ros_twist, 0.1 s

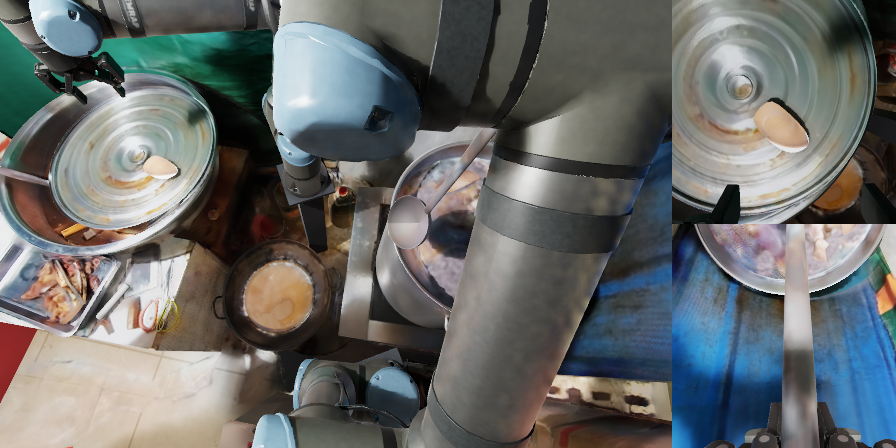R 212 -24 1475, 73 -12 -67, 15 99 0, 24. L -401 466 1158, 1 5 -100, 99 -11 1, 80. Camera -84 -218 1749, 12 34 -93, 94 -33 0

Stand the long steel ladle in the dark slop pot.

right_twist: {linear: {x: -0.076, y: 0.095, z: -0.097}, angular: {x: 0.05, y: 0.06, z: 0.08}}
right_gripper: {position: 0.000}
left_twist: {linear: {x: 0.000, y: 0.000, z: 0.000}, angular: {x: 0.00, y: 0.00, z: 0.00}}
left_gripper: {position: 0.080}
